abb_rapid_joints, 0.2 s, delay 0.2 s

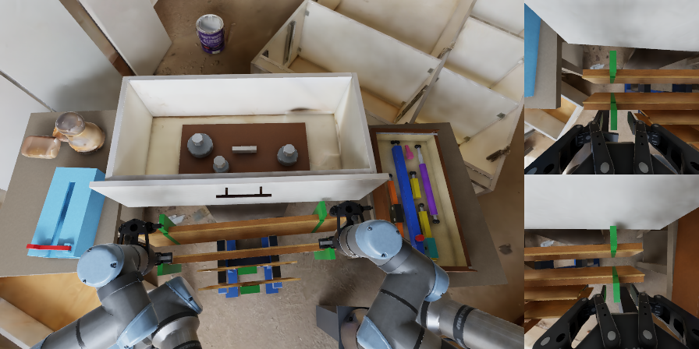R joints -34 -54 -144 -68 86 48, 266 -232 640, 10 1 -99, 12 -99 0, 52. L joints -57 -27 -149 -89 88 25, 195 300 638, 10 1 -99, 13 -99 0, 52. Camera 148 6 1476, 37 -1 -93, 4 -100 2
T_ROB_R: MoveAbsJ [-34.4,-54.4,-143.6,-68.1,85.6,47.9], vmax, fine, tool0;
T_ROB_R: g_MoveTo 52.2;
T_ROB_L: MoveAbsJ [-56.7,-27.1,-149.0,-88.7,87.6,25.4], vmax, fine, tool0;
T_ROB_L: g_MoveTo 52.2;

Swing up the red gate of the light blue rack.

T_ROB_R: MoveAbsJ [-34.3,-54.4,-143.6,-68.2,85.6,47.9], vmax, fine, tool0;
T_ROB_R: g_MoveTo 51.9;
T_ROB_L: MoveAbsJ [-54.5,-29.0,-147.3,-89.5,87.3,24.5], vmax, fine, tool0;
